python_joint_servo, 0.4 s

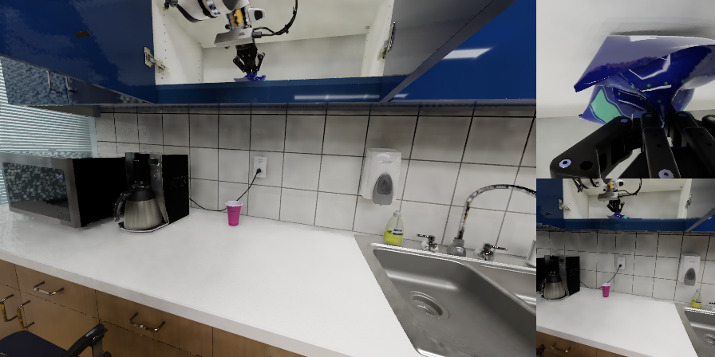R joints -3 9 -1 -69 0 125 -2, 742 -51 705, 72 -5 -69, 7 100 0, 11. Camera 17 -328 409, 95 25 -16, 26 -96 6
arm.servo_j([-0.055, 0.153, -0.017, -1.210, -0.002, 2.175, -0.027])
arm.gripper.move(0.011)

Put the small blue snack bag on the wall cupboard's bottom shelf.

arm.servo_j([-0.060, 0.155, -0.012, -1.215, -0.002, 2.173, -0.027])
arm.gripper.move(0.014)
